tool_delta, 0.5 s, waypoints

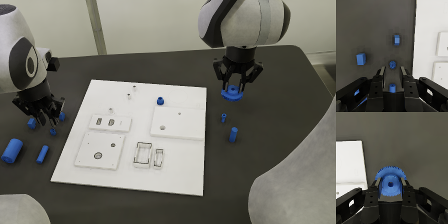R 186 607 655, 0 100 -3, 99 0 -14, 31. L -330 640 557, 1 100 0, 99 -1 -11, 25. Camera 702, 0 74 67, 100 0 0

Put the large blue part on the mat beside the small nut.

R496544532500503497469 L500500500
